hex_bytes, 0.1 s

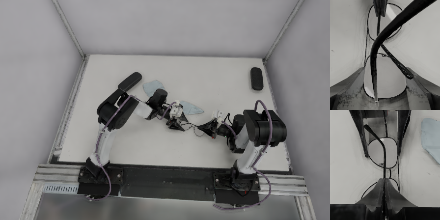R 158 912 420, -91 15 39, 40 3 92, 2. L 84 942 447, 89 24 -38, -40 3 -92, 50. Camera 960, -1 87 49, 100 2 0

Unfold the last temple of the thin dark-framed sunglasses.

80180B7F4800800800FFF8008008007F17FE801ECB
